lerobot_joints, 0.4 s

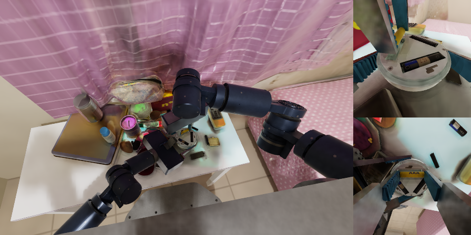R joints 151 -104 16 69 54 -100 -123, 441 -93 77, 1 -1 -100, 33 -94 1, 43. L joints -74 -106 143 -89 -2 27 26, 419 -93 41, 43 -82 -38, -89 -46 0, 91. Torso joints 557. Base. Head -10 60. Camera 151 -12 701, 49 -8 -87, -17 -99 0
{"right_j1.pos": 151.0, "right_j2.pos": -103.9, "right_j3.pos": 16.4, "right_j4.pos": 69.5, "right_j5.pos": 54.3, "right_j6.pos": -100.3, "right_j7.pos": -123.4, "right_grip.pos": 47, "left_j1.pos": -74.2, "left_j2.pos": -106.5, "left_j3.pos": 143.3, "left_j4.pos": -89.2, "left_j5.pos": -2.0, "left_j6.pos": 27.3, "left_j7.pos": 26.3, "left_grip.pos": 99, "t1.pos": 556.6, "forward.pos": 0.0, "left.pos": 0.0, "turn_left.pos": 0.0, "pan.pos": -9.9, "tilt.pos": 60.0}

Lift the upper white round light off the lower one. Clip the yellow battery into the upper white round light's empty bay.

{"right_j1.pos": 148.7, "right_j2.pos": -105.3, "right_j3.pos": 18.0, "right_j4.pos": 67.4, "right_j5.pos": 51.1, "right_j6.pos": -100.2, "right_j7.pos": -125.5, "right_grip.pos": 32, "left_j1.pos": -74.2, "left_j2.pos": -106.5, "left_j3.pos": 143.3, "left_j4.pos": -89.2, "left_j5.pos": -2.0, "left_j6.pos": 27.3, "left_j7.pos": 26.3, "left_grip.pos": 82, "t1.pos": 556.6, "forward.pos": -0.1, "left.pos": -0.2, "turn_left.pos": 0.0, "pan.pos": -9.9, "tilt.pos": 59.9}
